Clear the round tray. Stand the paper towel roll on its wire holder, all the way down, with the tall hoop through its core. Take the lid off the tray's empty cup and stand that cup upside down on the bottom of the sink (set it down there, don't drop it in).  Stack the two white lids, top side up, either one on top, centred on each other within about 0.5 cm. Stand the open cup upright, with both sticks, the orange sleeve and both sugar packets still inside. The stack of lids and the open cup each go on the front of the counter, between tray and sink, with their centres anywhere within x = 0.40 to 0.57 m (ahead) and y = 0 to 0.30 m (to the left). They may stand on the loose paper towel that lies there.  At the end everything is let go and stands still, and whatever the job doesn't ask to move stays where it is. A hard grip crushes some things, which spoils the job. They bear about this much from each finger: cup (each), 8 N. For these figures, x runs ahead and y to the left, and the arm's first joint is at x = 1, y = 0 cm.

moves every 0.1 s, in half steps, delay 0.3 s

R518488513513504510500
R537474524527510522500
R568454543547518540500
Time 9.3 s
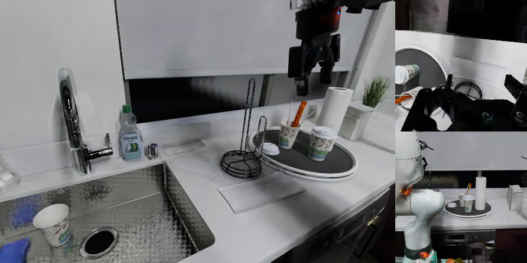C524 R570522360525597500419521445088e634450271

R597434548561524553500
R610428539565526560500
R611430528564526561500
R591450513551520551500
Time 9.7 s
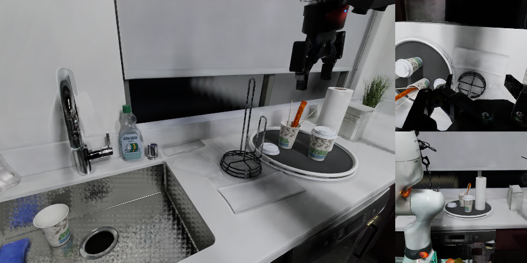C524 R573519367515598512415519451088e638450265

R571466505540514541500
R542486496525508527500
R520496494515504516500
R507500494507502508500
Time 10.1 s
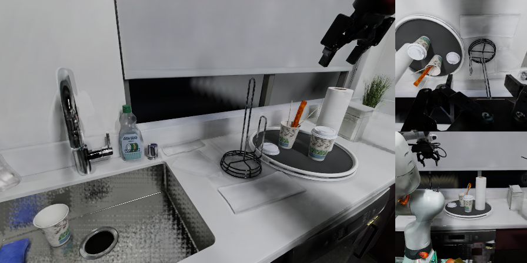C524 R587508375491591540406506466088e650454245

R503500499505500504500
hold
hold
hold
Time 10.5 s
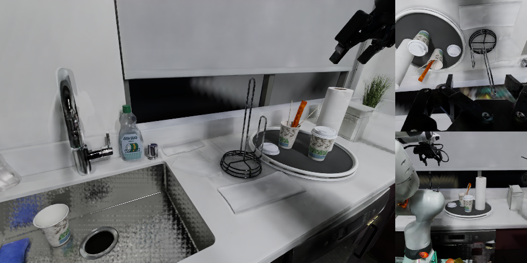C524 R591507375486587546405501468088e654458237

R504498497
R502498496
hold
hold
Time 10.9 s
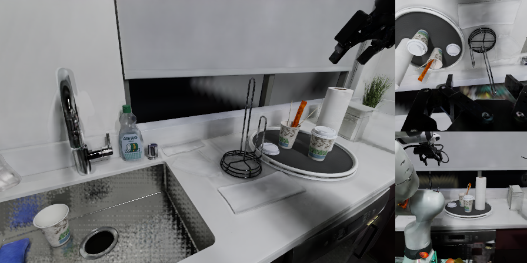C524 R591507375485587547405500469088e654458237

hold
hold
hold
hold
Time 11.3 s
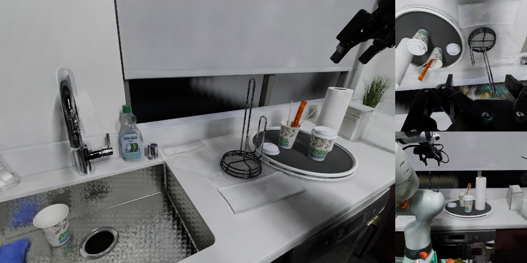C524 R591507374484587548405500469088e654458236

R498524523497486492500
R497546543494474484500
R495584580491452472500
R492614609489438464500
R486632631487426458500
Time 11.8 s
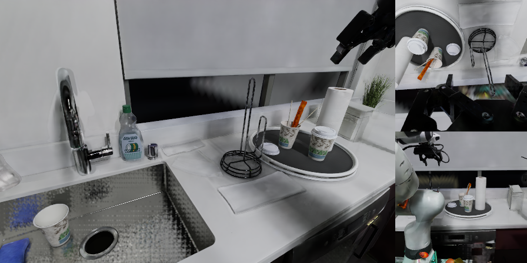C524 R591508375485587547406502465088e654458238

R480638644484420455500
R475640650483414456500
R473638653483412456500
R473638653483412461500
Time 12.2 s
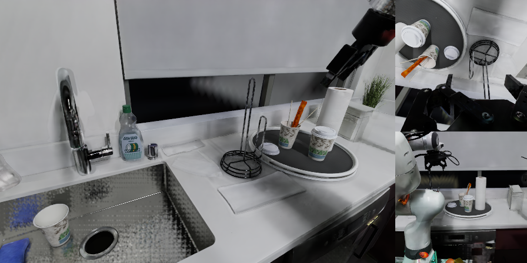C524 R592523386486591539422514439088e650453252

R471636654481410465500
R471638654482410469500
R472638653482408469500
R473640649478408472500
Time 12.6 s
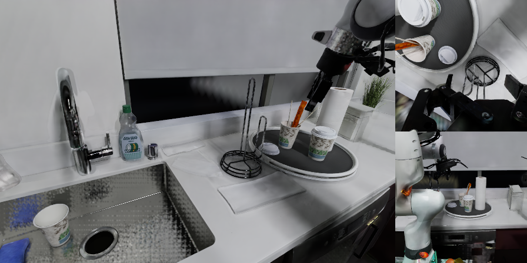C524 R592544403490596526459520411088e640451279

R477642646475408473500
R478640640475412477500
R478640634475418482500
R478636607479436488500
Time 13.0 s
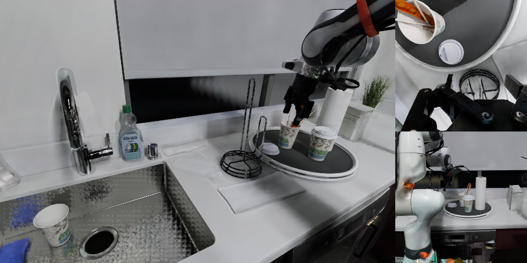C524 R590564422494599515506516401088e627459304

R477632582482454491500
R478610551487472494500
R479588530491486496500
R482550516494492495500
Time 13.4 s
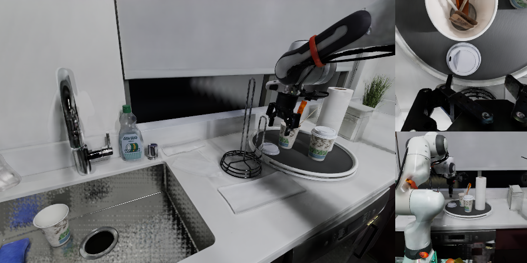C524 R590584438498600505544505410088e620476326

R484522510495496496500
R486504507
R488500503
R489502499
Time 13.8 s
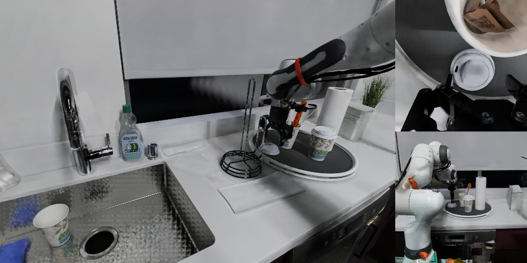C524 R589597443499600501551501414088e618487334

R490504498
R492506498
R496506500
R499504502
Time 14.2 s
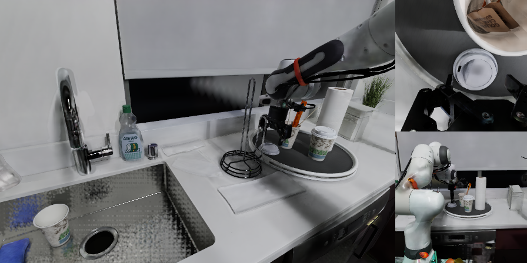C524 R588597444499600501551502414088e618488335

hold
hold
R503498499
R503498499
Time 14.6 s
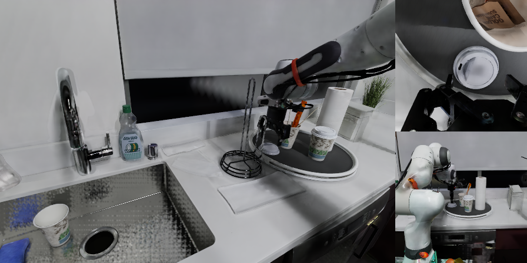C524 R587598443499600499552500415088e617489336

R504498497
R504498497
R504498497
hold
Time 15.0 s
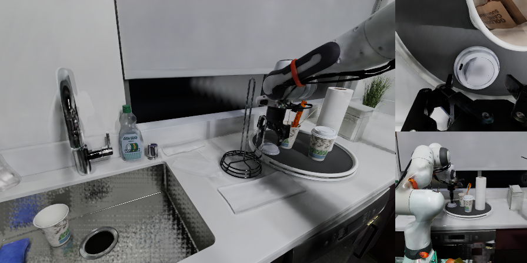C524 R587598444500600499553499415088e617489336

hold
hold
hold
hold
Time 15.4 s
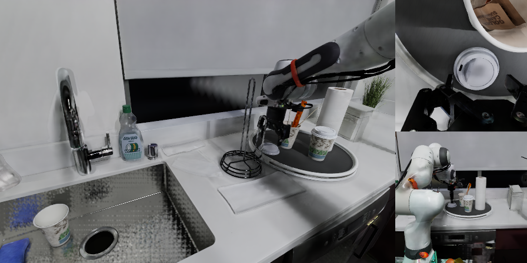C524 R587598444501600500552499414088e617489336

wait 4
R504516497
R505532498
R504544500
R502550505
R498542513
R497530516505500503500
R496520518505500503500
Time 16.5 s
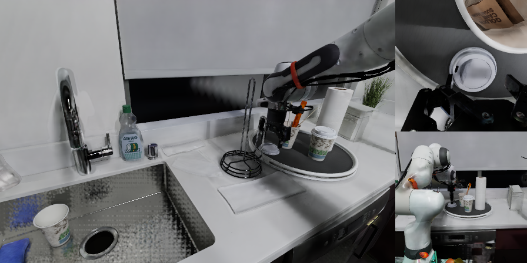C524 R588600442501600498552497414088e617490336

R495512520507500503500
R495510520507500503500
R496510518505500503500
R496510514504500502460
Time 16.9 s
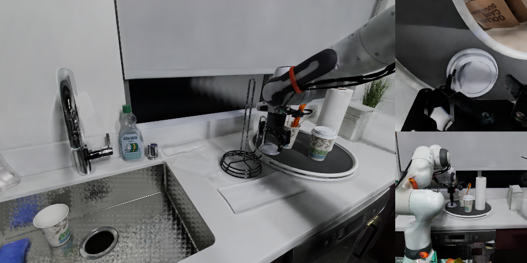C524 R588603441502600497552497414088e617491336

R498510510501500503460
R498506508501500503460
R497502505501500503460
R500472500499500502460
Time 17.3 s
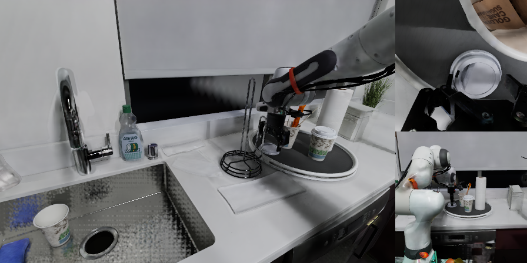C524 R588604443501600499552499414082e617491337

R500444496499500502460
R511424454500500500460
R523408409
R538412354496502500490
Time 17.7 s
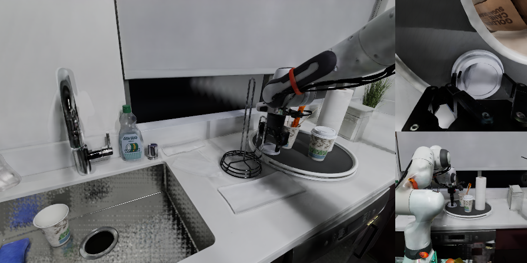C524 R588604444501600500551500414076e617491336

R548418315496504500490
R546434287498518499490
R541448269498530499490
R513470267498560499490
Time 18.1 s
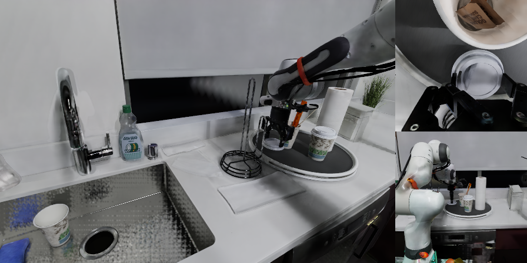C524 R590595437500600501551501414076e619482330

R491488272500586500490
R467506298501608498490
R455520326501618498490
R454536359503616499490
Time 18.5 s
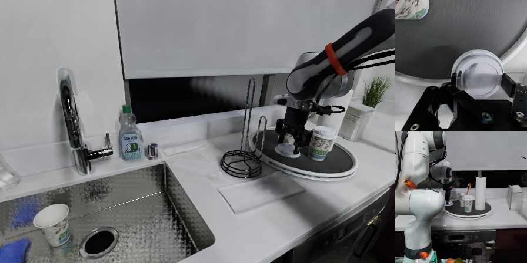C524 R593590412500600499533499406076e624465314

R458548383503612499490
R479560419503578499490
R495568449500548500490
R509562476500524500490
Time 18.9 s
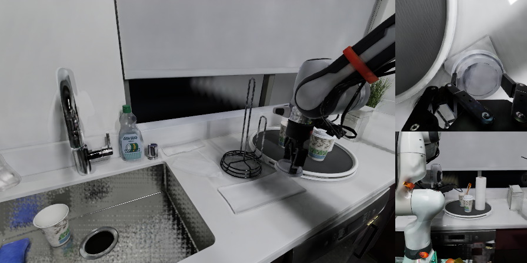C524 R584595389500600499478499403076e624459303

R513556491500512500490
R510538494500508500490
R507520494
R507506494
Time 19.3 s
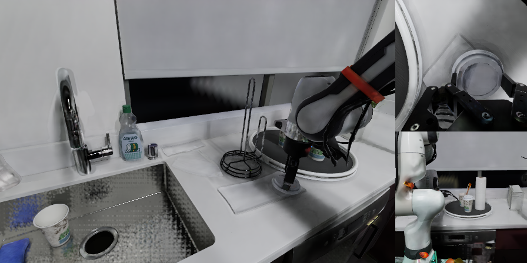C524 R581604381500600500454500411076e621460304

R507498494
R505494494
R505494494
R503496493
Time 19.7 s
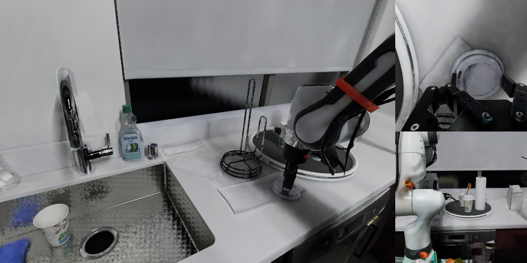C524 R582608381500600500453501412076e619462306

R502496492
R499494493
R499494493
R500494496
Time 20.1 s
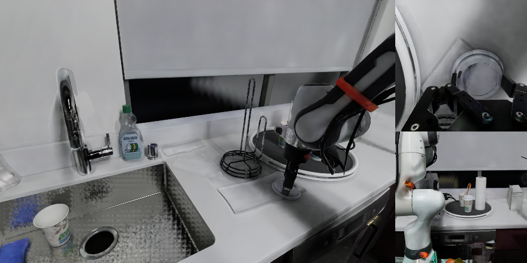C524 R582608381500600500451500413075e619462306

R502496496
hold
hold
hold
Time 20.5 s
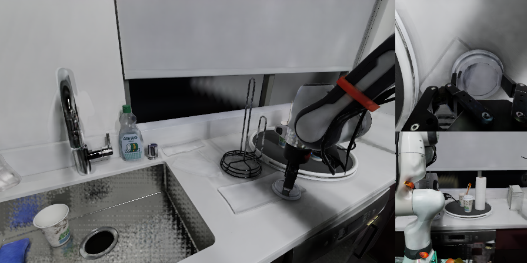C524 R582608380500600500452500413075e619461306

hold
hold
R499500502500498500514
R499500502500498500513
R501468503500500500513
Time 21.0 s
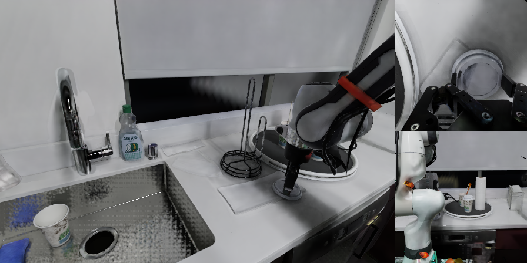C524 R582608380500600500451500413075e620461305

R504436506501502498508
R532402531512522494500
R562376552521542488500
R595372576534564485500
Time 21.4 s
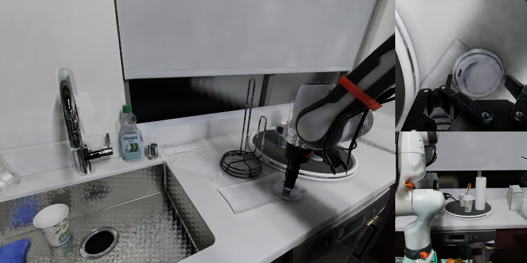C524 R582607381500600501451500413088e621460304

R614378587541576484500
R623390592548584487500
R624398592551586491500
R623402596556586498500
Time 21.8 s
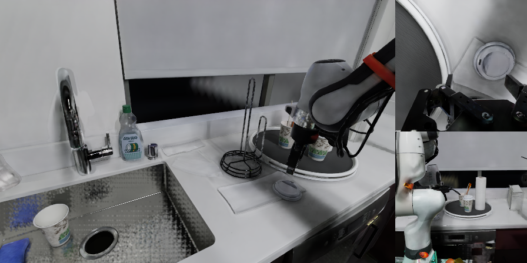C524 R590590391505599513435513425088e626456298

R621402604560584504500
R621398613566580509500
R622396620569576513500
R621396624571572518500
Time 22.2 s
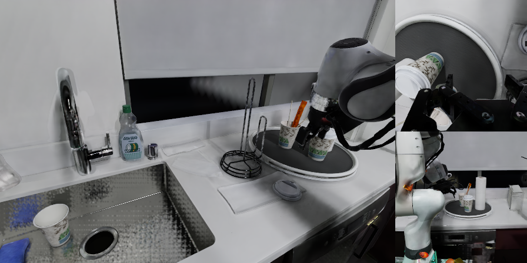C524 R608575405519592534411531465088e634453292

R620398626574570522500
R611404619571562523500
R602412615568554524500
R580434598557540520500
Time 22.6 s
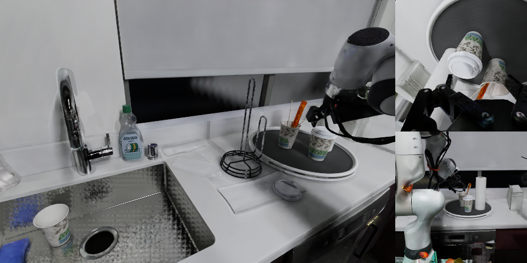C524 R626560420530579554405528513088e638452290

R560452584545530517500
R534478563527516508500
R518492546514508502500
R507500537507502499500
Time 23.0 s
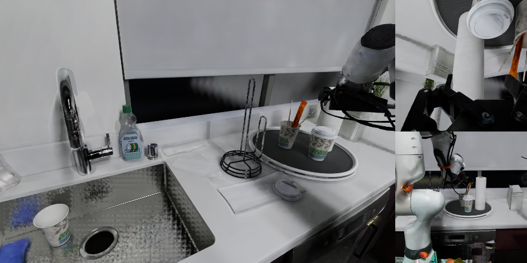C524 R641546433538563568411507544088e640452291

R506504529
R507502528
R505502527
R504504524
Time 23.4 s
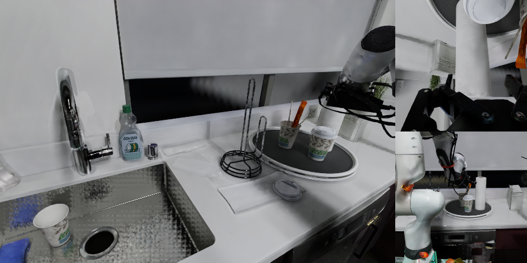C524 R644544436540559570413499550088e639453292

R503504517
R502502510
R498500504
hold
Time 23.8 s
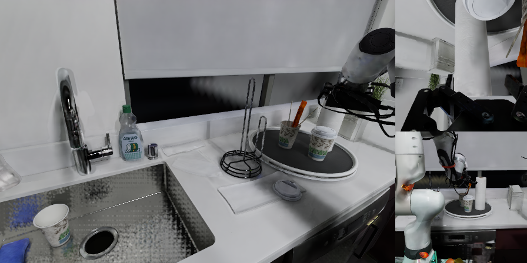C524 R644544439540558571413500550088e638454294

R497496496
R500498496
R503498495
R503498495
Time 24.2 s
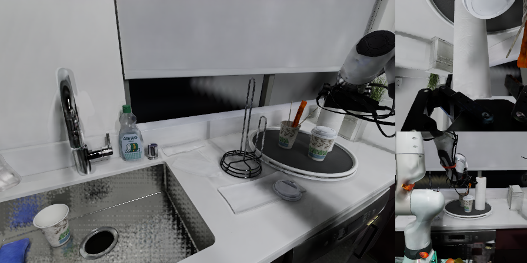C524 R644545440540558571413500549088e638454296

R501498494
R500498496
R500498496
R500498496
R500498496
R500498496
R500498496
R500500496
R500500496
R500502496
R500502496
R500502496
